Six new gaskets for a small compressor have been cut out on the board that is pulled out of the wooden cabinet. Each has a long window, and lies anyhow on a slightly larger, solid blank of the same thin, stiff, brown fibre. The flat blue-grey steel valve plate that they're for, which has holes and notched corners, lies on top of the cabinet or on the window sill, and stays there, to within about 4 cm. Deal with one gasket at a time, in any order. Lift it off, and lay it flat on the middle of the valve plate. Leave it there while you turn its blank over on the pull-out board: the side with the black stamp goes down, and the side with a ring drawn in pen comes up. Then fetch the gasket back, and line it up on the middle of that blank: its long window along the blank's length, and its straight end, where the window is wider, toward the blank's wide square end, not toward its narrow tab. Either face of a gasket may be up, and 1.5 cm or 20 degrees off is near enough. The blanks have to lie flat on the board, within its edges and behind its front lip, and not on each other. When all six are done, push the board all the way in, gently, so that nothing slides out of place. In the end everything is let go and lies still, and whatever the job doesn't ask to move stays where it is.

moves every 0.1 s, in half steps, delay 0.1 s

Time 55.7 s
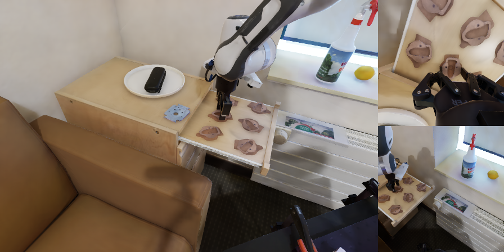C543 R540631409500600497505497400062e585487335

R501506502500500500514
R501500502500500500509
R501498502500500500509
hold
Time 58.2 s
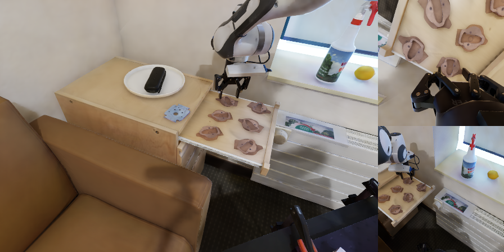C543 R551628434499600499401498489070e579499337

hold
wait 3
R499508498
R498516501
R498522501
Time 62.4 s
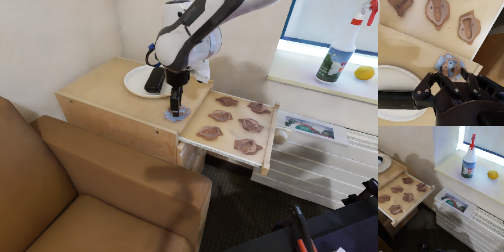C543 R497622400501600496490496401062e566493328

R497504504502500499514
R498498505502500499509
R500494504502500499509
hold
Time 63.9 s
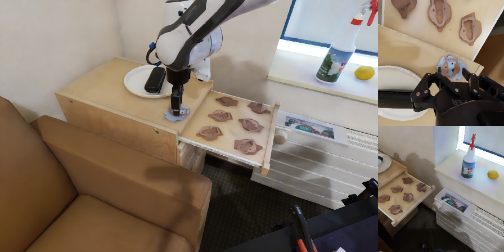C543 R500619403502600497489498401073e568491329

R599482559499512503512
R604488565499512503500
R603502563499512503500
R602512564499514503500
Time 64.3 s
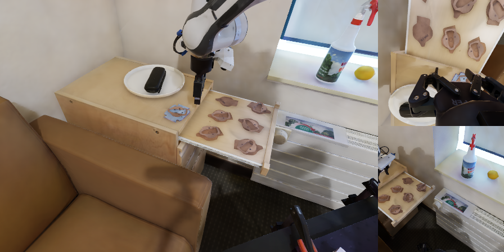C543 R520616415501600497480497402085e576488332

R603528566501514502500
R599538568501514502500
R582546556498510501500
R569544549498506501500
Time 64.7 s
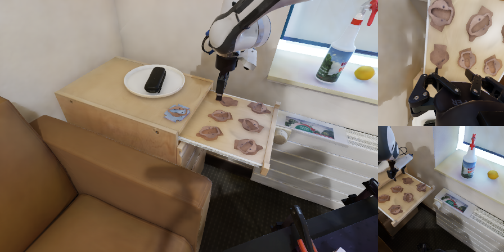C543 R545623430501600497469497405085e585494337

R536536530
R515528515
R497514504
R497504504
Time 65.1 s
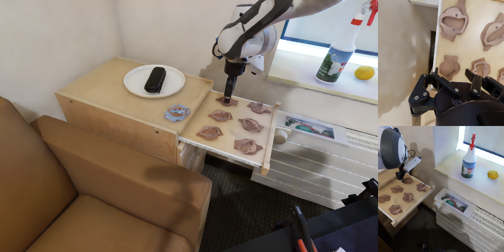C543 R551629433501600496468497405085e587500340

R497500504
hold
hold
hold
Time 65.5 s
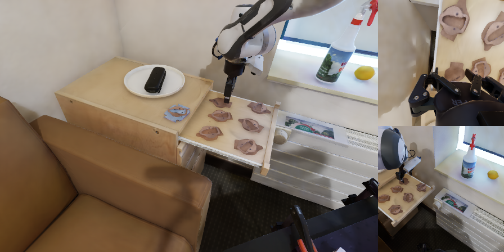C543 R551629434501600497468497405085e587501340

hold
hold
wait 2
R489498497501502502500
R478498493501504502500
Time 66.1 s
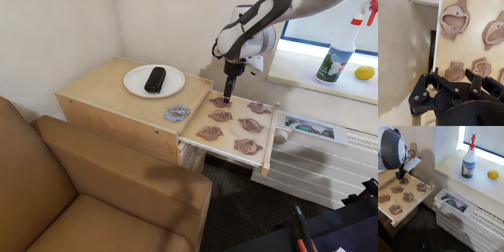C543 R550629434500600497468497405085e587501340

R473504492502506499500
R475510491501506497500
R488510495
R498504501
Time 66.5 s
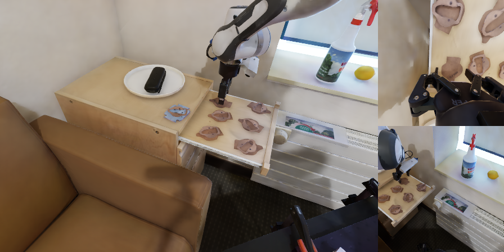C543 R545631432500600497465497406085e585501340

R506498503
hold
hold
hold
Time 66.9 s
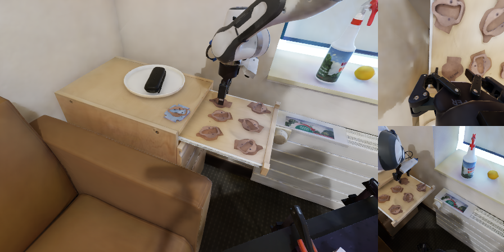C543 R545630432500600497464497407085e584502340

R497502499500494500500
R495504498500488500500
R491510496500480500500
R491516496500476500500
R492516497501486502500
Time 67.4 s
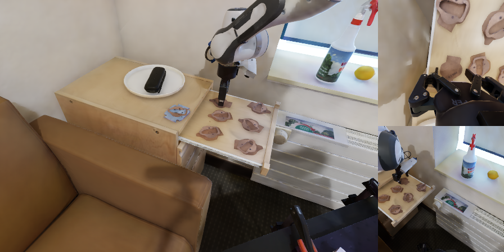C543 R544632431501600497478497403085e584503340

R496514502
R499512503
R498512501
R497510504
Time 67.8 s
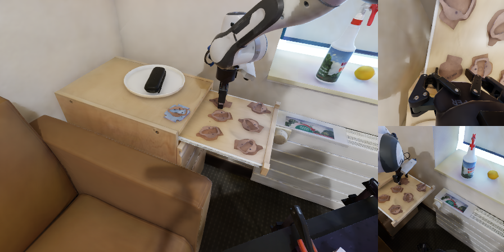C543 R543634431500600497479497402085e584504340

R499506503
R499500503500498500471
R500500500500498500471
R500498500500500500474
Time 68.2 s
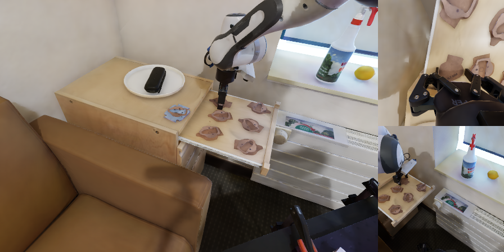C543 R543634431500600497480497402074e584505340

R502502499500500500483
R500502500500500500483
R500502500500500500483
R500496500501500506490
R502492499503500510490
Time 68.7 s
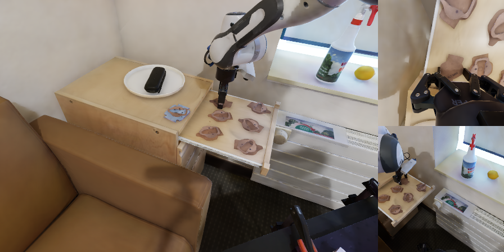C543 R543634431499600497480497402074e586503341

R505488497504500525490
R507486496506500533490
R509492495508500545490
R506498494510500549490
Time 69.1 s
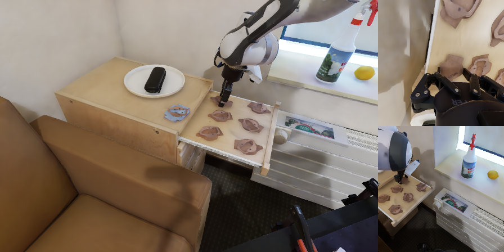C543 R544631431478597502480497402074e598500342

R500502496511500551490
R501504497510500549490
R499508498508500550490
R501506497509500552490
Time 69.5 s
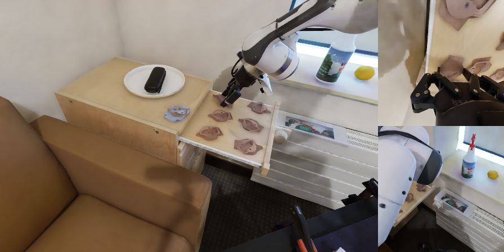C543 R544630431448585508481497402074e618504343

R503506496511500546490
R504506498510502540490
R501508497504502525490
R501508497501500515490
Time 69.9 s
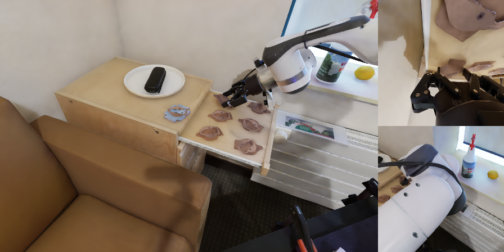C543 R544630431423562514481498402074e639520340

R500502500495504507490
R499496503489510506490
R497486504473520510490
R497476506462530513490
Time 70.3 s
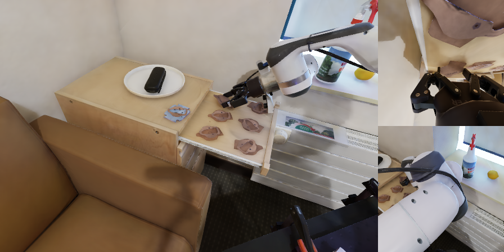C543 R544630431421560514476490403073e641523339

R498466510451536519490
R499464507443542521490
R499468507440542523490e488466504
R499470507439542521490e487466505
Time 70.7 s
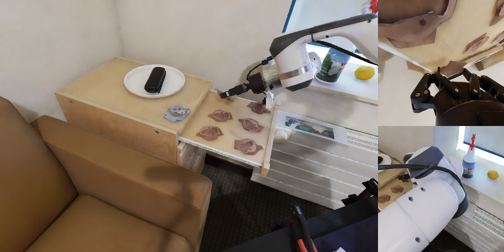C543 R543623432417553515455451426073e640520339

R497474508437538522490
R497480508437538522490
R501488506437538522490
R501488506437536522490
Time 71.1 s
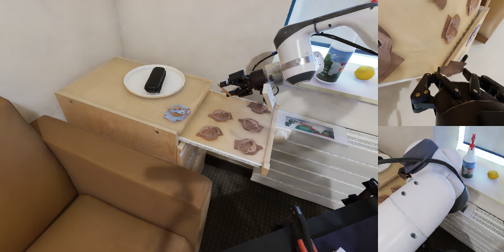C543 R543618434413546518451415480073e638515340

R495490507435534523490
R498496510434534521490
R499504507434532521490
R497504506433530524490
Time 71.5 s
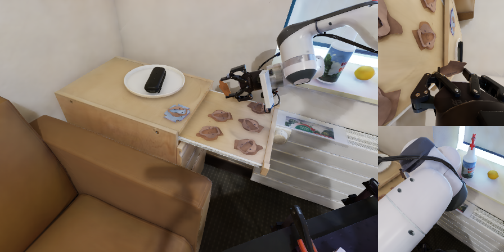C543 R542617435410540519466411529073e637514340

R497506506433530524490
R498508505433528524490
R496508505431528523490
R497508506431526523490
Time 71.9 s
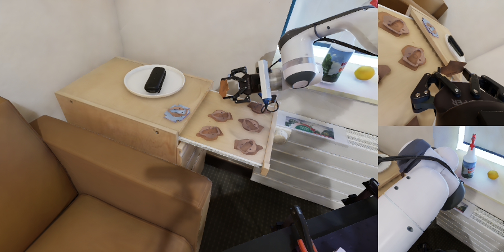C543 R541618435408533521496440580073e634516341

R497510506433524522490
R496510505433524524490
R497508506443520521490
R497506504454514515490e480508506
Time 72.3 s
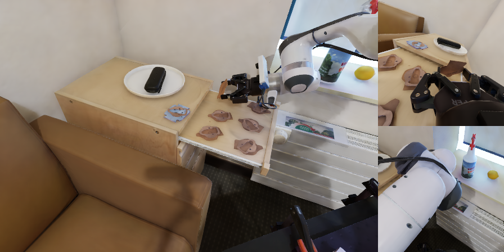C543 R540619435407529522517481597073e632519342

R504508503473508510490e484504504
R508512503488502504490
R518514500
R524516499
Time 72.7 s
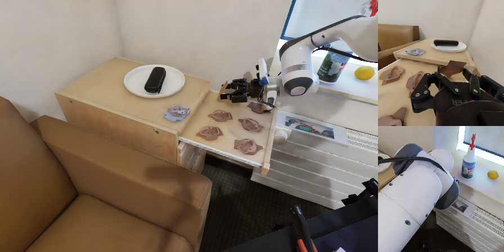C543 R541621435406527521522499598073e630519343

R523518497498500492490
R523522497496502484490
R527530495493502470490
R530536493492500459490
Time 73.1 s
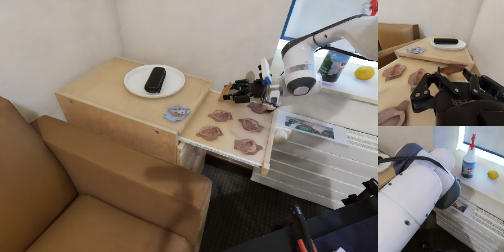C543 R544622435407531521522500597073e630517343

R530542493490500451490
R525542491489500449490
R518540491490500455490
R513536491491500462490
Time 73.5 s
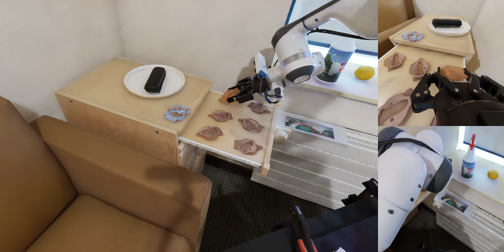C543 R550627435424563518522499597073e620505343

R508530489493498474490
R505522488495498482490
R503512489496500493514
R503506494499500498512
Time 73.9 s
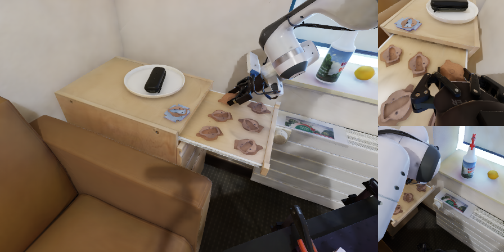C543 R551630434433572516522499598073e613502344

R503506494499500498512
R502502499500500500505
hold
hold
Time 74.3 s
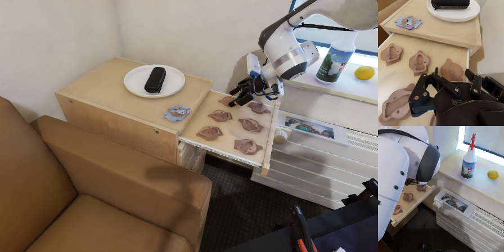C543 R551631433433572516522499598085e613501343

hold
R500488500
R500474500
R483450489499500494487
R465436478498498488487
R434448460497496472489
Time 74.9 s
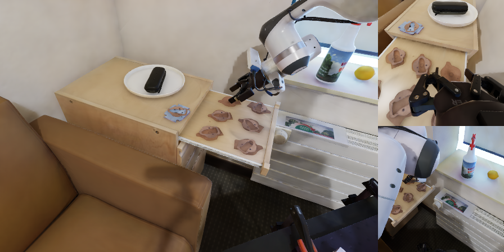C543 R549624433434574516521499598078e610496342

R419466450496496462500
R405486440494496454500
R402490439493496452500
R405494440492496450500
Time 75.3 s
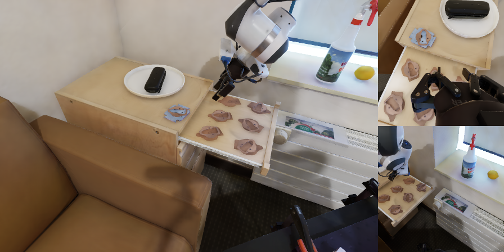C543 R530616422455589510517497599072e589483334

R406498441492496450500
R409500448494496454500
R416502456493496456500
R432512466494498467500
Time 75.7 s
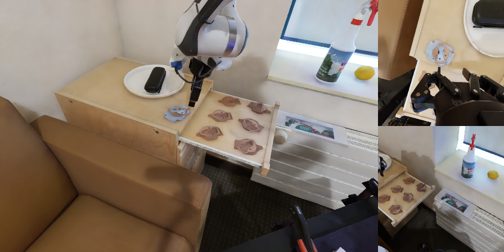C543 R506616406491600503511498599072e562485321

R440514473497498477500
R465518485500500491500
R483520493
R499512503
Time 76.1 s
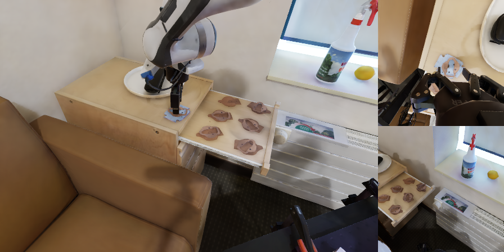C543 R497620402501600502510498599072e553491317

R499504503
R496498500
hold
hold
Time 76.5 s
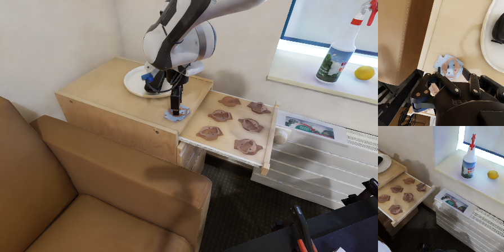C543 R497620402501600502510498599072e553492317

hold
R500504500
R500510500
R500514500
R500516500
R498512501
R499510503
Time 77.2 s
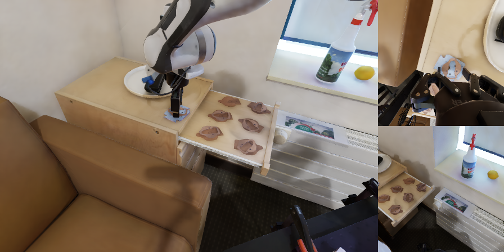C543 R498623401501600502510498599072e553494317

R499508503
R499506503
R498502501500500500473
R498502501500500500473
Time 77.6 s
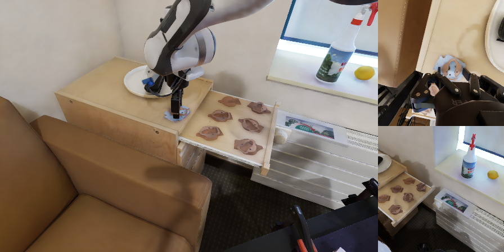C543 R498624402501600502510498599070e552494317

R498502501499500498475
R501506502500500500483
R501504502500500500483
R501504502502500499483
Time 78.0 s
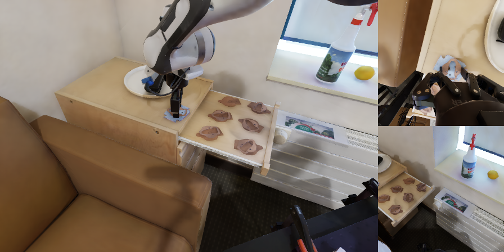C543 R497623402501600501510499599062e553494318

R501504502
R501504502
R501504502
R501504502
R505492504
R511482508
R544472527500498500490
R573470540500496500490
R605480558498492501490
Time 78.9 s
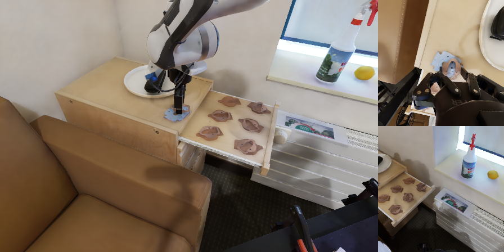C543 R503620405501600502509498600062e555492318

R611490561500488500490
R610500562500488500490
R607502561500488500490
R608508563498490501490
